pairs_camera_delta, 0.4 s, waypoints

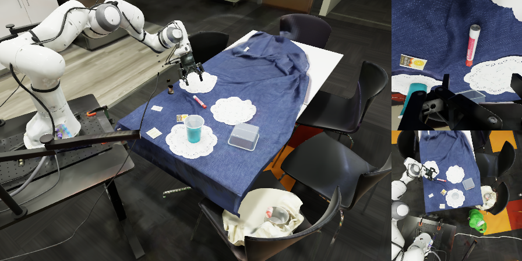R -4 -266 1501, 31 94 15, 85 -35 39, 88. Camera 939, 0 -73 -68

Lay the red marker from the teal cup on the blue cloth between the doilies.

done
